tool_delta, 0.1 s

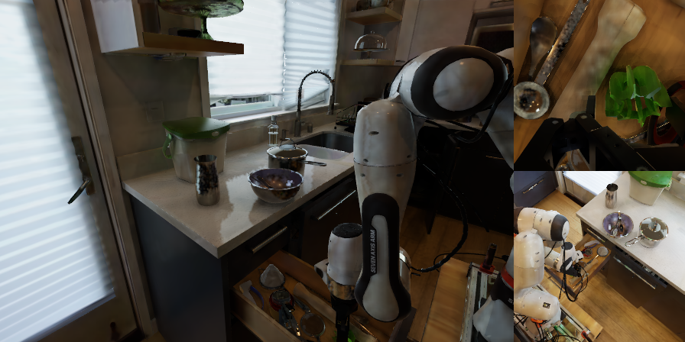R 237 683 488, 7 100 -1, -32 1 -95, 70. Camera 417, 0 36 93, 100 0 0

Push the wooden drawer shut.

R501500488500500500501
